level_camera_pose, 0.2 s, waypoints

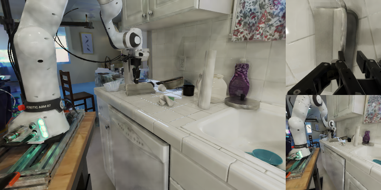R -52 204 1078, -3 100 -3, -27 2 96, 28. Camera 284, -1 27 96, 100 3 0
R487551520497600497473502596028

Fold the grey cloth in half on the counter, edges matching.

R489549523500600498474501596034
